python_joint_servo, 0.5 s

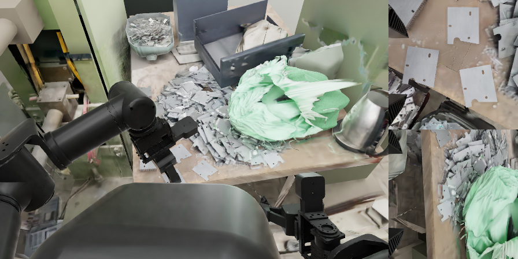R joints 22 -15 -15 -160 -39 80 -15, 367 -240 119, 79 9 -60, 12 -99 1, 94. L joints -75 22 -73 -81 87 89 19, 477 74 46, 11 -8 -99, -80 -59 -4, 78. Camera 15 -25 787, 66 2 -75, 1 -100 -2
right.servo_j([0.389, -0.260, -0.264, -2.787, -0.689, 1.394, -0.259])
right.gripper.move(0.094)
left.servo_j([-1.313, 0.392, -1.268, -1.406, 1.510, 1.558, 0.334])
left.gripper.move(0.078)

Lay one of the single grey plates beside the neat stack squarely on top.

left.servo_j([-1.482, 0.264, -1.570, -1.266, 1.332, 1.453, -0.060])
